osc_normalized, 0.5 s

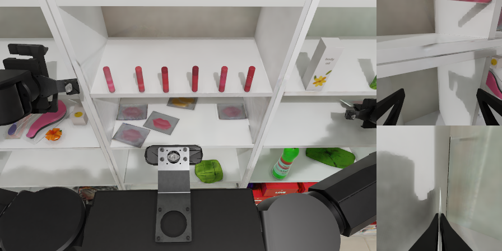R 508 -651 49, 88 7 -47, 47 1 88, 3. L 338 294 338, 93 -3 -36, -36 3 -93, 100. Camera -144 -15 715, 65 -2 -76, -2 -100 1

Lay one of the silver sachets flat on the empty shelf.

[-0.026, -0.030, -0.079, -0.021, 0.170, 0.006, 0.59, 0.000, 0.000, 0.000, 0.000, 0.000, 0.000, -0.99]
